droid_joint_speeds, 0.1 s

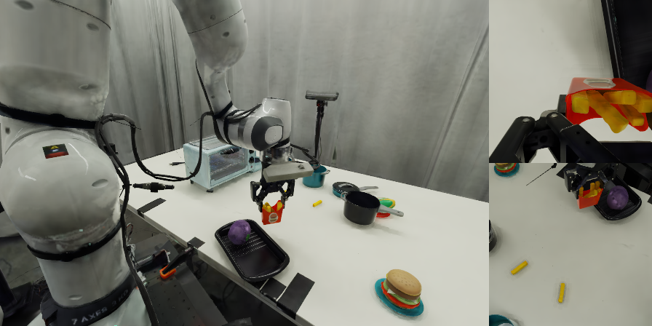R joints 5 13 2 -140 -2 153 -59, 479 56 104, -1 -1 -100, -92 39 0, 73. Camera 25 -382 513, 57 73 -37, 78 -62 -1

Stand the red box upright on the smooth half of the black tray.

[-0.09, -0.31, -0.01, -0.42, 0.05, 0.11, -0.40, 0.63]
